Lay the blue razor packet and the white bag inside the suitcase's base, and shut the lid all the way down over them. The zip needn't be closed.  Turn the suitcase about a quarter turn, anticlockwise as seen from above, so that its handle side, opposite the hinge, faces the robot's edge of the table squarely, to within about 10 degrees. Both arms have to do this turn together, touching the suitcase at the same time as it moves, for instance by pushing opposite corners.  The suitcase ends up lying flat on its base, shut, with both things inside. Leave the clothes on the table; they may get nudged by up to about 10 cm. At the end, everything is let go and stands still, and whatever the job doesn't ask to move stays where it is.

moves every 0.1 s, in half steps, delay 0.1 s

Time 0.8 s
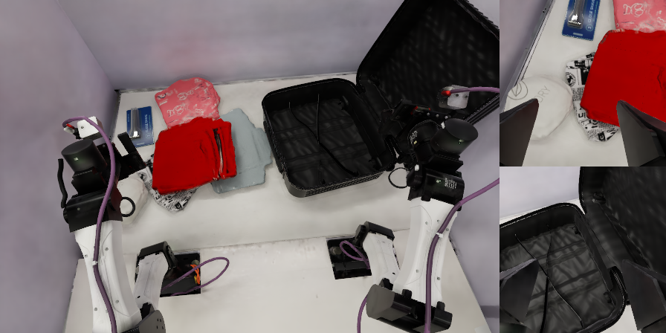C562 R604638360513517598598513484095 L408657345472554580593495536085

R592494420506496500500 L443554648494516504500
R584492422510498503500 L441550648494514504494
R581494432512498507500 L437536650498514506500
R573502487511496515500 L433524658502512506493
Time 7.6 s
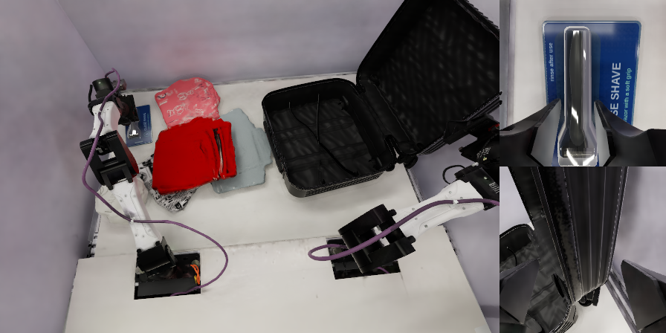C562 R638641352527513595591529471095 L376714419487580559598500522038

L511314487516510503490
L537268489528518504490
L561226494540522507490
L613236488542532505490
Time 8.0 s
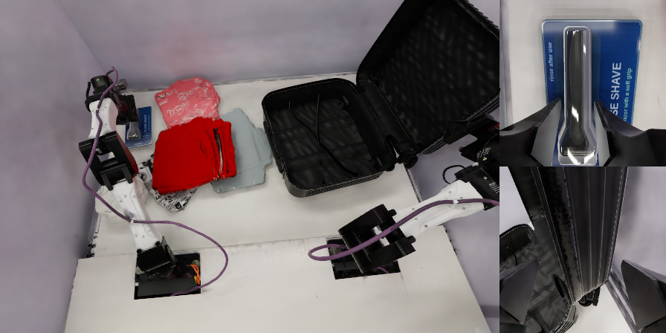C562 R638641352527513595591529471095 L380704415492582556599499516038

L658276479536538503490
L691344463526544500490
L699390464520544497490
L691410465518542497490
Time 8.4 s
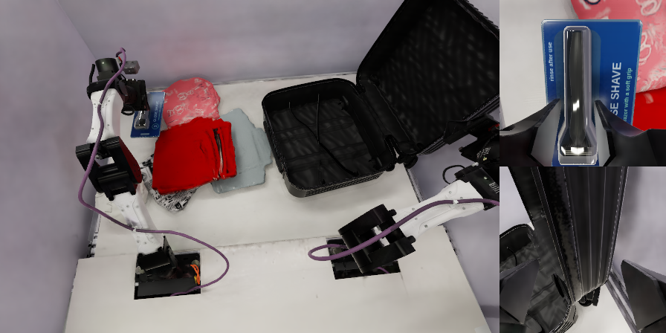C562 R638641352527513595591529471095 L408687409505579561600497495038

L680402473522540498490
L676388476528538496490
L678380475530538494490
L680382473531538492490
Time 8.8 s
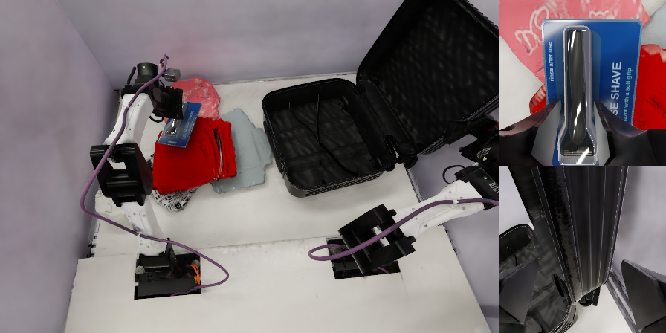C562 R638641352527513595591529471095 L438687401520581555596496472038

L683388471529536490490
L683398469527534488490
L681404465525532486490
L679406463527530484490
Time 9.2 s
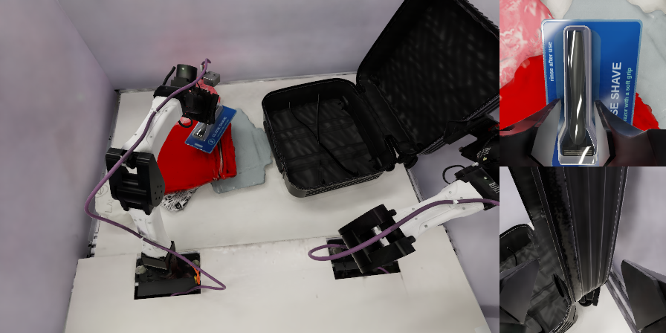C562 R638641352527513595591529471095 L469684394533580550586495450038

L679406465527528484490
L679408465529528482490
L679410469529526482490
L680412475529526480490
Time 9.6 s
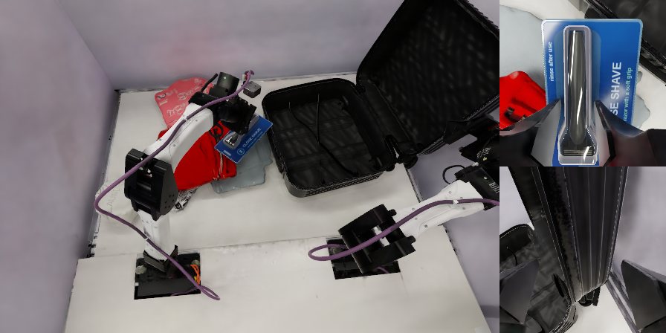C562 R638641352527513595591529471095 L495684384544579544575495434038

L684418483527524480490
L686422483526524478490
L686422481526524478490
L684426479524526478490
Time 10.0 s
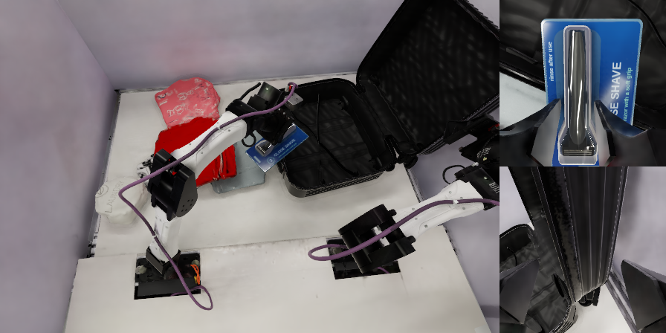C562 R638641352527513595591529471095 L527683375555575537559497419038

L682440473519526481490
L646484478511520491490
L608522482504514500490
L549558493497506512490
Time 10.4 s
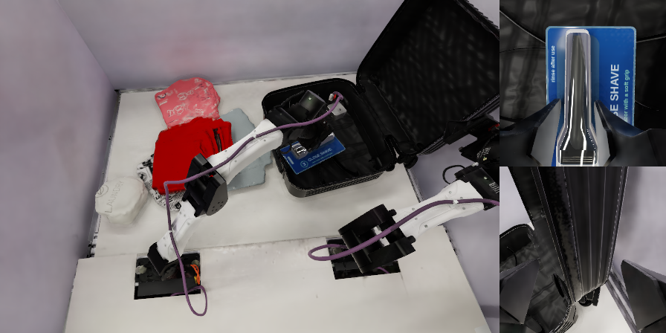C562 R638641352527513595591529471095 L556688368563571530545498411038

L514570505495500518490
L493556518497496516490
L492536524501494510490
L498506524506494500490
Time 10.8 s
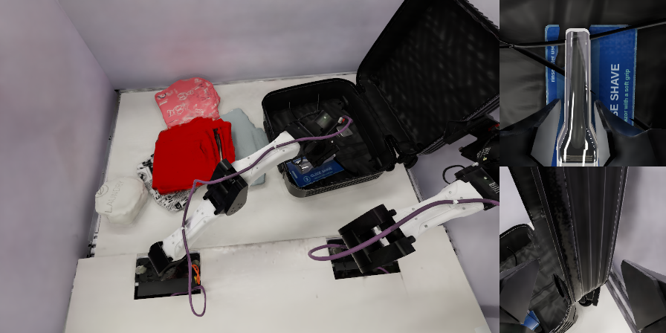C562 R638641352527513595591529471095 L558710366553582523543497410038

L496500522508494497490
L494506522506494496490
L493516520504494498490
L493516520
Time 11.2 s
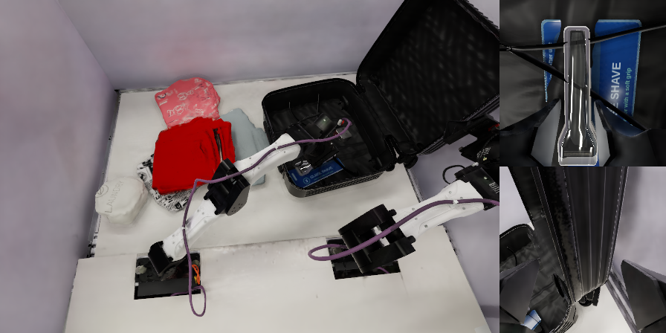C562 R638641352527513595591529471095 L558710367554580525543499410038

L491516517
L489516515500496502527
L487516513500496502527
L485516511500496504526
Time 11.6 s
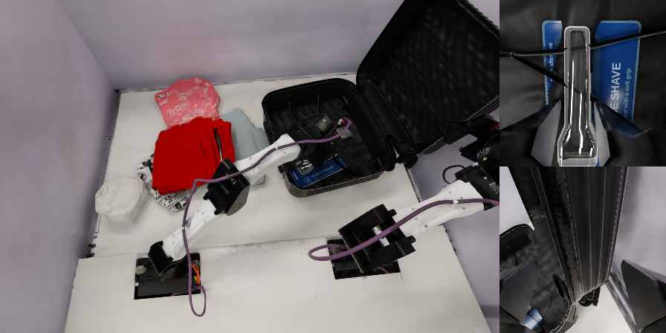C562 R638641352527513595591529471095 L559713367555580524543498410061

L500500500500500500500
L500500500500500500500
hold
hold
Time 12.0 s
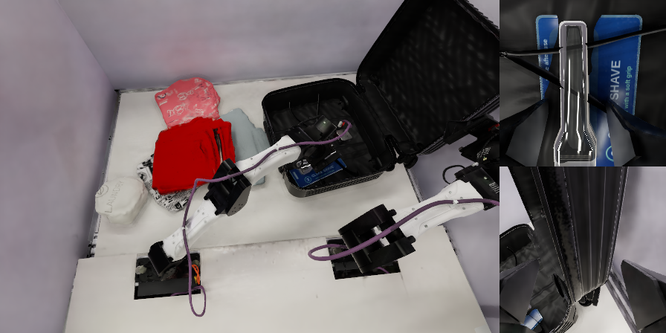C562 R638641352527513595591529471095 L559713367555580525542500409064

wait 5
L494486502500498498500
L492472501500496498500
L484430505502492494500
L475388506505488490500
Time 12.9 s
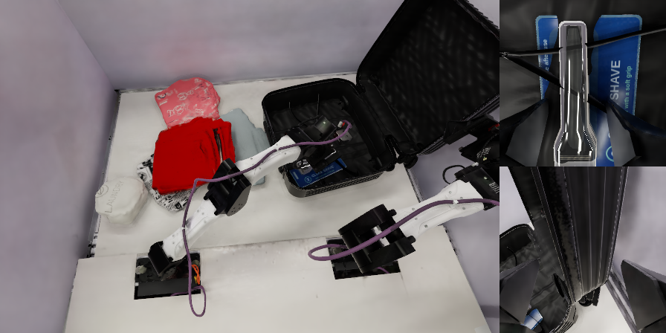C562 R638641352527513595591529471095 L559713367555580525542500409064

L457334507507482486505
L447282510511476481505
L412254520516468477505
L378248527520460475500
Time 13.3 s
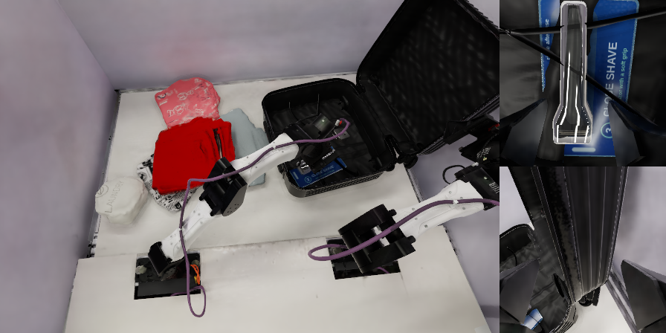C562 R638641352527513595591529471095 L554702364553581526547498412069

L328298526515452481500
L303346530513448487500
L296388528511448489525
L301406530513450491525
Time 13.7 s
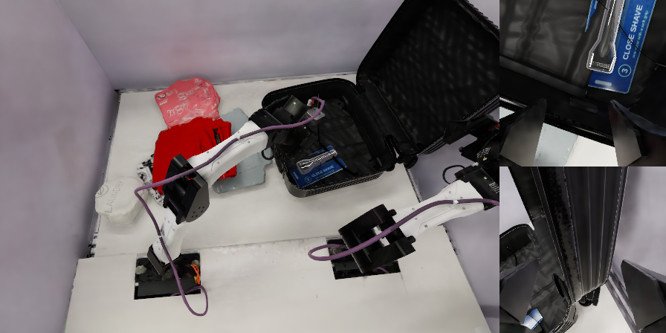C562 R638641352527513595591529471095 L524685364545582536565498424077

L306410526513452491517
L308406523515454491500
L307410510515456493500
L300420496510460497500
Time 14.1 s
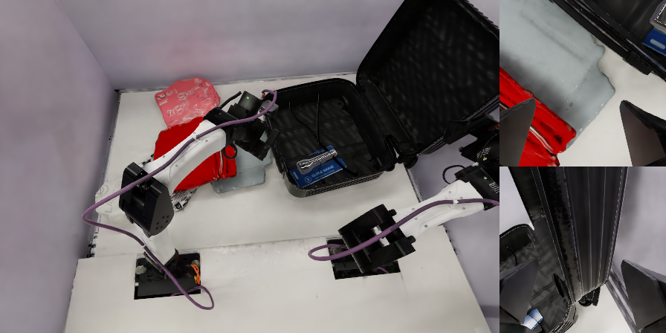C562 R638641352527513595591529471095 L493681366534583544581498441094

L297434478504464500500
L298444466500470502500
L301456450496476506500
L308462436492484505500
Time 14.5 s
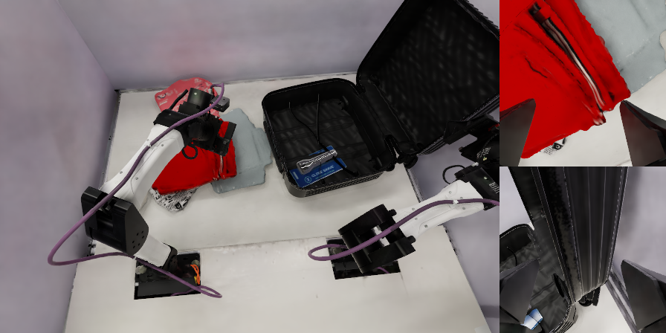C562 R638641352527513595591529471095 L460678363521586547592499461094

L315470423488490505500
L320476413486496505500
L324480405484500505500
L329482400483502507500
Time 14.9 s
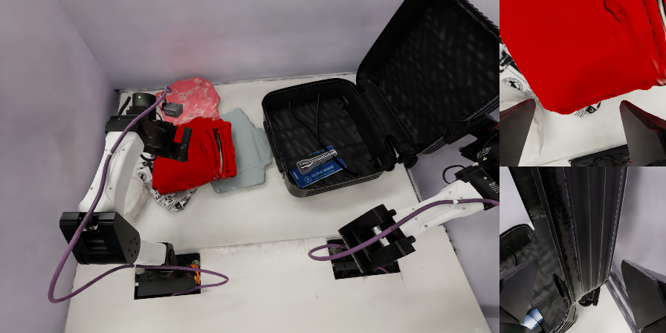C562 R638641352527513595591529471095 L428679353512592538597498474094

L333484400483504507500
L336484402483506507500
L355482418487510507500
L372478437489512507500
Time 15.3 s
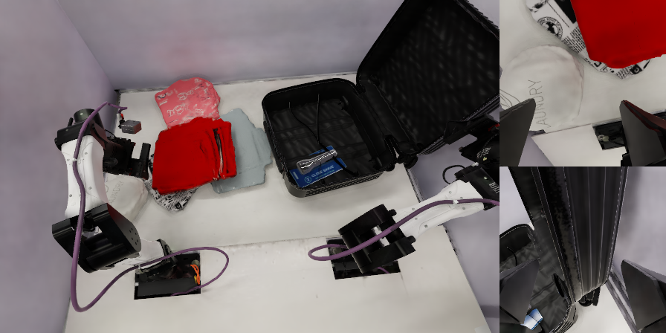C562 R638641352527513595591529471095 L400681338508596525598496482094

L411472458496514506500
L440468472502514506500
L469466486506512506500
L486464493508508507500
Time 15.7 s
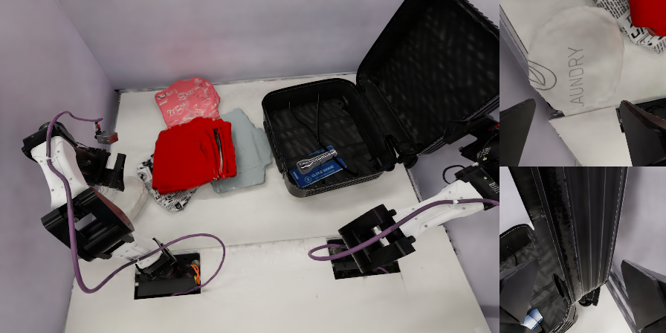C562 R638641352527513595591529471095 L388683332509598520598495479094

L492462499508506507500
L494462502508502507500
L494462502508502507500
L494464500510500507500
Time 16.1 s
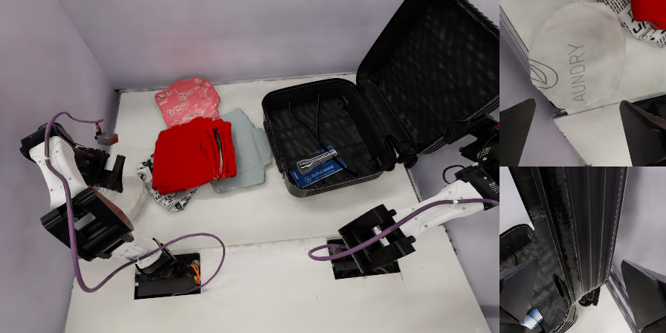C562 R638641352527513595591529471095 L388682332509598519597495477094

L494468500508500505500
L498476498506500504500
L500480498506500502500
L504488498
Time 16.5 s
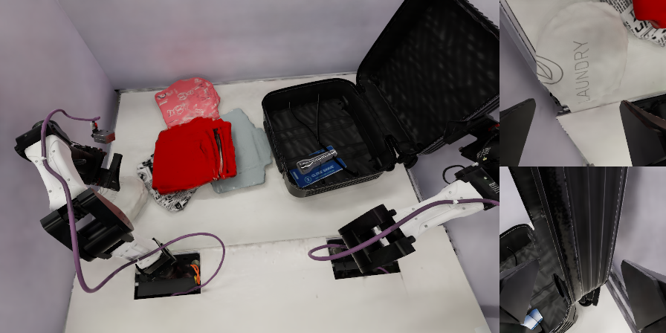C562 R638641352527513595591529471095 L387679332507597521597498477094

L502494500
hold
L502504502
L502504502
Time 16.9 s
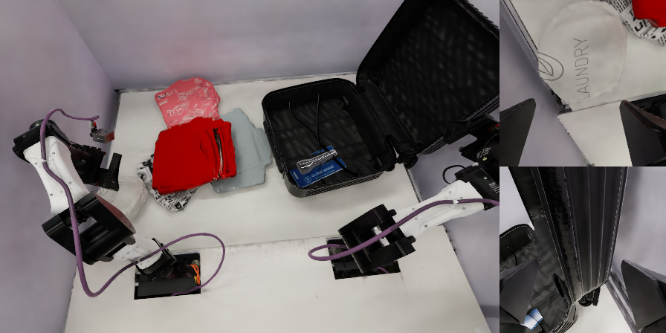C562 R638641352527513595591529471095 L387678332507597523597499476094

L502504502
L500504502
L500504502
L500504502
L500504502
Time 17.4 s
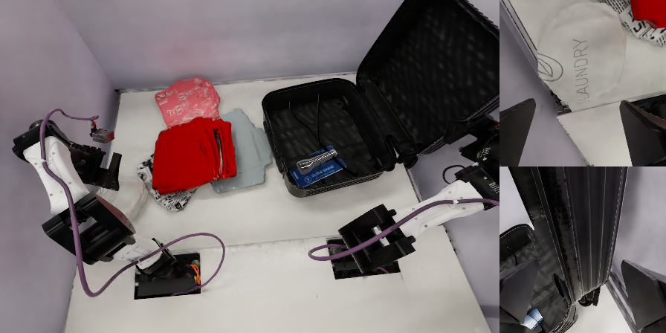C562 R638641352527513595591529471095 L387678332507597523597499476094

L500504502
L500504502
L502518502
L504532502498498500500
L506562502498494500500
L510582505500492502500
L506576506502492504500
L501570514505492508500
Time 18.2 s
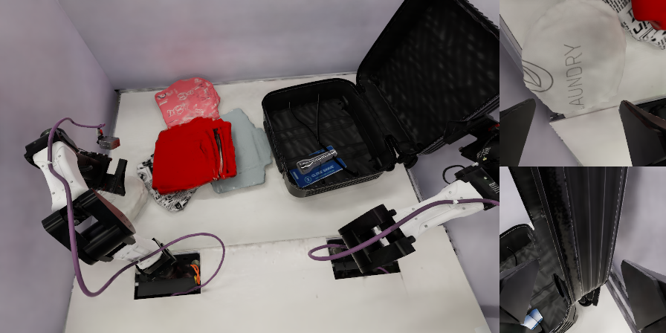C562 R638641352527513595591529471095 L390690330511598519597493479094

L495564520509492511500
L493546516509494511500
L491544513507496511500
L489540515507496511500
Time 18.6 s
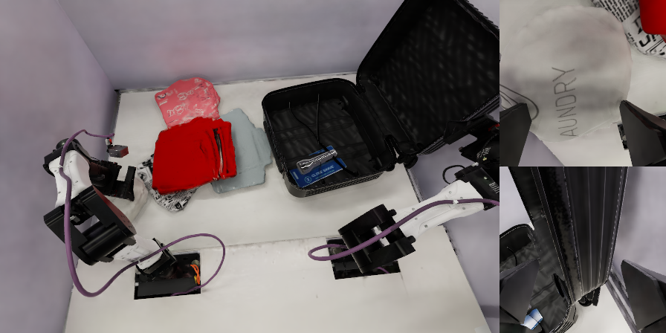C562 R638641352527513595591529471095 L390699331509597521598495481094

L491534511505498508500
L493534508504498506500
L496534506502498506500
L498538506
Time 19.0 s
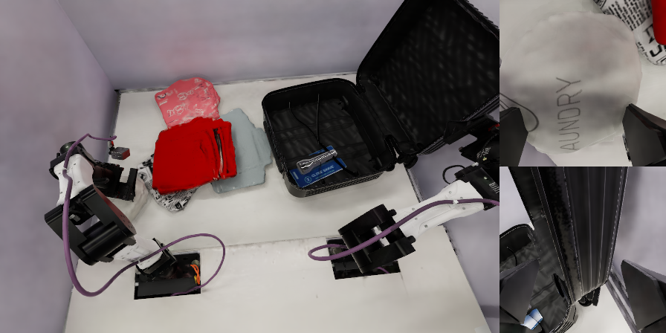C562 R638641352527513595591529471095 L389703331507597523598497481094

L498538504
L498532504
L498532504
L498534504
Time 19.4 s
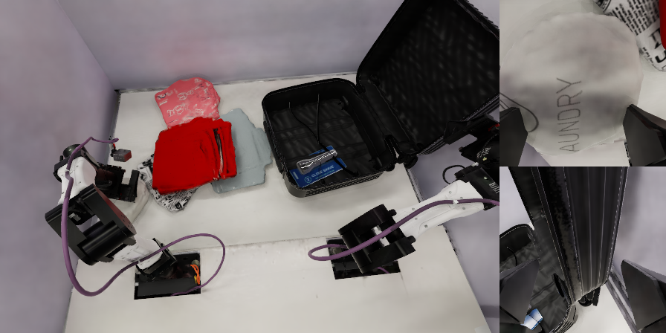C562 R638641352527513595591529471095 L389706331506597524598498482094

L498536502
L498540502
L500540502
L500538502
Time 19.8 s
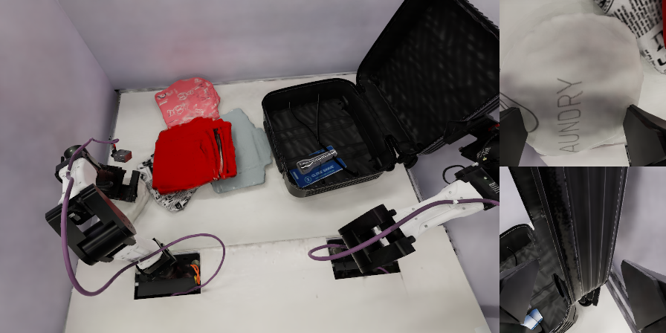C562 R638641352527513595591529471095 L389707332506597524598498482094

L500538502
L500538502498500502460
L500538502498500502460
L504536498496500500460
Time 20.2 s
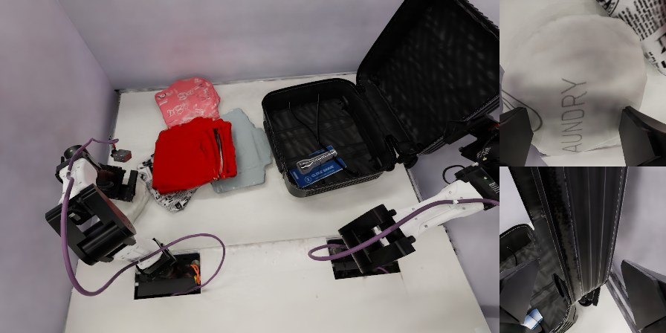C562 R638641352527513595591529471095 L389708332505597525598500482067

L504528496494500500460
L504522496494500500460
L504520496496502500460
L504520496
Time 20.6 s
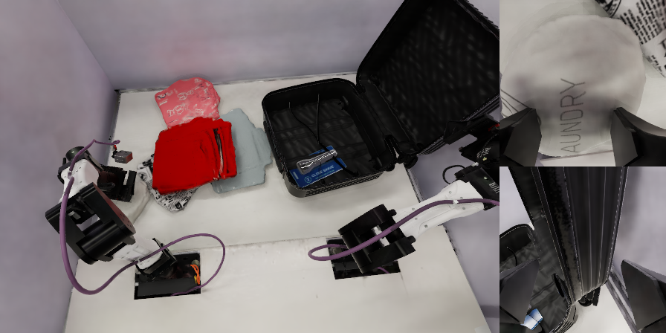C562 R638641352527513595591529471095 L389709332505597525598500482066

L504520496
L504520496
L504520496
L504520496
L504520496
L504520496
L504520496
L504520496
L504520496
L504520496
L504520496
L504520496
L504520496
L506506498
L506492498498504498490
L510450501504510496490
L512410505508516495490
L518358507517524493490
L524322508523528490490
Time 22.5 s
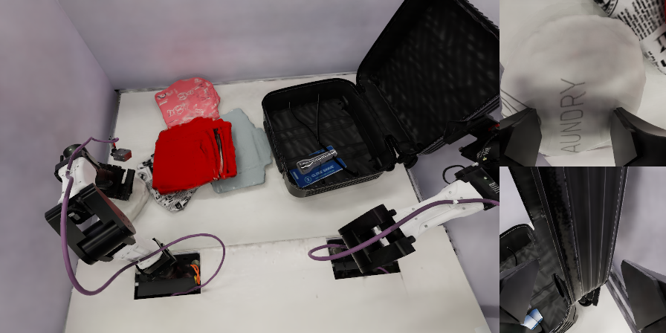C562 R638641352527513595591529471095 L388702333506597525598500478065

L541298515527530488490
L559292514529532486490
L601318521523532484490
L638348528517532483490
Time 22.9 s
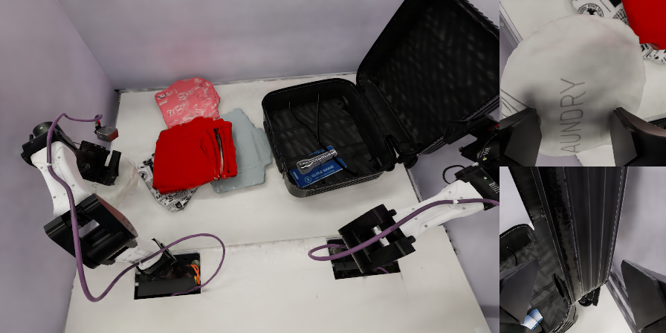C562 R638641352527513595591529471095 L389678339510592538595503467065

L681394545511530483490
L697422554509520485490
L694444560509510487490
L684450567511502489490
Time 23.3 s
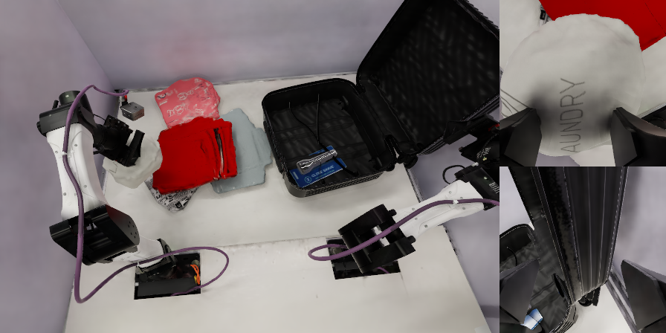C562 R638641352527513595591529471095 L419665350527589536584497446065

L667448580517496493490
L660452592521492493490
L660460597523492492490
L662462596525492490490
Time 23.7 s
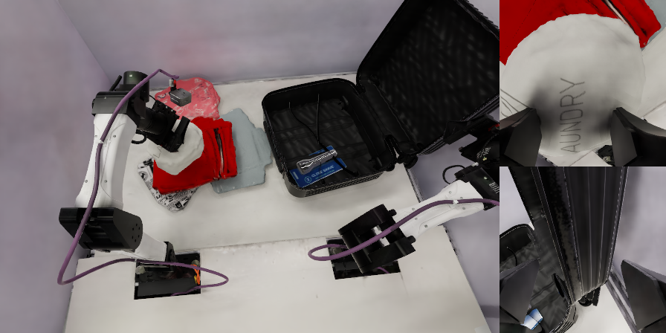C562 R638641352527513595591529471095 L449663360533587536579495439065

L666458596529492486490
L670452594533492484490
L674450592537494481490
L676450591540494477490
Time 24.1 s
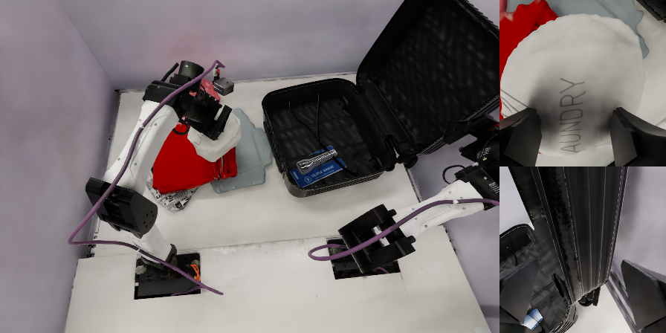C562 R638641352527513595591529471095 L477664371539583539576496435065

L680448589542496473490
L682444589544496469490
L688440587546498467490
L690434588549498463490
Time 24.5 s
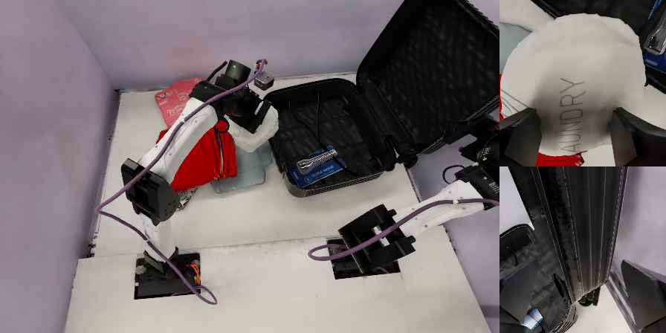C562 R638641352527513595591529471095 L506667380548575546572496431065

L686440585547498465490
L682446585543498465490
L653492575530498476490
L612544558513498489490
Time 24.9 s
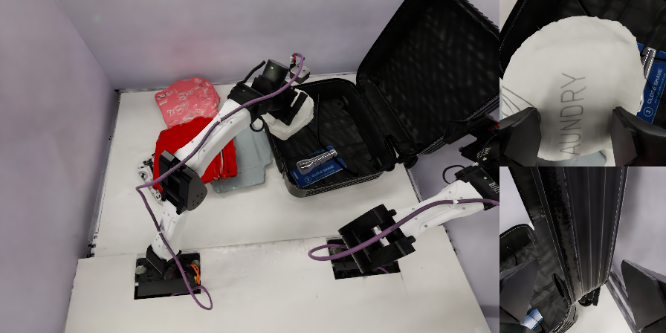C562 R638641352527513595591529471095 L536667390559560554568499427066

L551576544500494502490
L517564539498492506490
L495546536497490508490
L494534534497490508490
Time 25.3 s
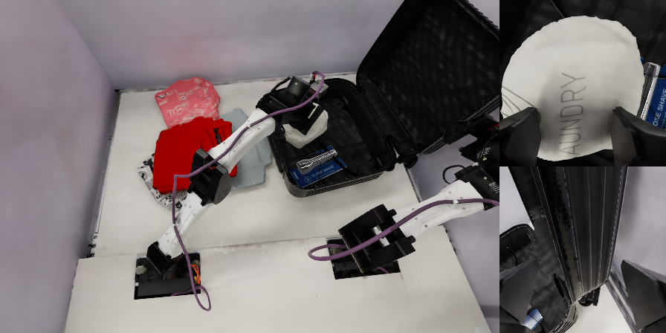C562 R638641352527513595591529471095 L544688393556567549567498426066

L490524527502490504490
L482530521502490504490
L475538512500490506490
L471536508500492506490
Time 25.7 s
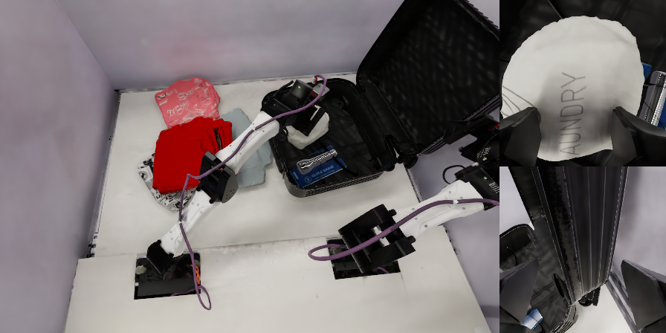C562 R638641352527513595591529471095 L547694396556566549567498426066

L470526506497492508530
L470522506495492510530
L468520504495492510528
L470514504495492510500
